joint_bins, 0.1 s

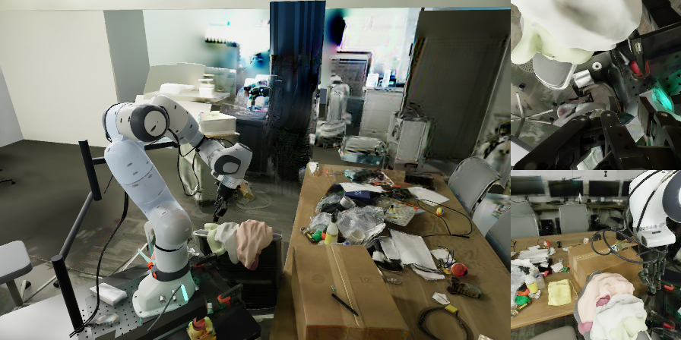R joints 2 -23 22 -158 25 117 -155, 246 168 471, -35 12 -93, -32 -95 0, 24. Camera -205 -900 1215, 48 78 -41, 85 -52 0

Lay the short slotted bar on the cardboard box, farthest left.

128 131 129 129 128 130 128 81
